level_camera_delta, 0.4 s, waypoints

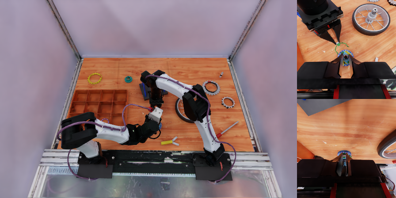R 27 887 453, -2 100 -8, 100 2 6, 11. L 28 872 374, 46 45 77, 86 1 -52, 22. Camera 936, -2 86 51, 100 2 0

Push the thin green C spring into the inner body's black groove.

R500518496498497495489 L500500500500500500478
